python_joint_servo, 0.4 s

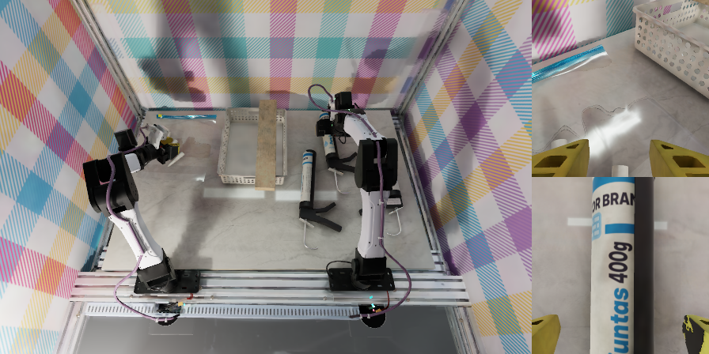R joints 3 133 108 -35 -2 2, 567 -273 62, 49 6 -87, 3 -100 -5, 77. L joints 19 116 66 10 52 33, 492 338 96, 69 -59 -41, -64 -77 2, 37. Camera -189 -9 980, 51 0 -86, -1 -100 -1
right.servo_j([0.053, 2.319, 1.884, -0.606, -0.036, 0.039])
right.gripper.move(0.077)
left.servo_j([0.337, 2.030, 1.158, 0.166, 0.912, 0.581])
left.gripper.move(0.037)

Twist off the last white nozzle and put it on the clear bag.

right.servo_j([0.043, 2.344, 1.848, -0.706, 0.016, 0.051])
right.gripper.move(0.078)
left.servo_j([0.337, 2.012, 1.166, 0.159, 0.914, 0.572])
left.gripper.move(0.038)
